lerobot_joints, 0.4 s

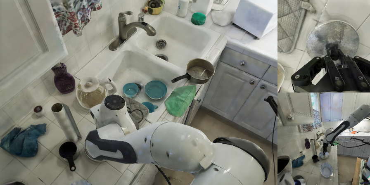R joints -17 3 33 -135 16 148 -49, 527 174 256, 14 22 -97, -81 59 2, 21. Camera 78 227 1215, 51 -28 -81, -48 -88 0
{"j1.pos": -17.3, "j2.pos": 3.1, "j3.pos": 33.2, "j4.pos": -134.6, "j5.pos": 15.6, "j6.pos": 147.6, "j7.pos": -49.3, "grip.pos": 25}

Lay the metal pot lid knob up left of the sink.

{"j1.pos": -17.2, "j2.pos": 3.1, "j3.pos": 33.3, "j4.pos": -135.0, "j5.pos": 14.4, "j6.pos": 147.6, "j7.pos": -50.3, "grip.pos": 0}
